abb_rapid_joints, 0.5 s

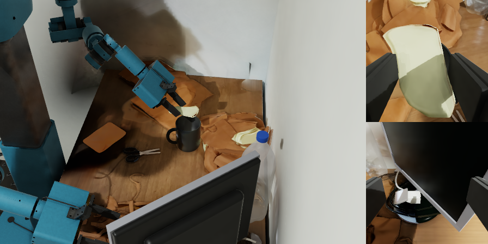R joints 70 -90 76 115 -30 -29 -151, 388 -417 245, 93 1 -36, 0 -100 -2, 72. L joints -89 -92 154 -103 38 74 -50, 480 117 159, 71 -17 -68, -24 -97 -1, 43. Camera 613 -959 1105, -8 73 -68, 99 11 0
T_ROB_R: MoveAbsJ [69.8,-89.8,75.6,114.6,-30.3,-29.1,-151.5], vmax, fine, tool0;
T_ROB_R: g_MoveTo 72.0;
T_ROB_L: MoveAbsJ [-88.8,-92.3,154.4,-103.1,38.0,73.9,-50.2], vmax, fine, tool0;
T_ROB_L: g_MoveTo 42.8;

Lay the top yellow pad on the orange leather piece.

T_ROB_L: MoveAbsJ [-66.1,-87.8,158.7,-114.5,55.0,69.8,-47.8], vmax, fine, tool0;
T_ROB_L: g_MoveTo 39.7;
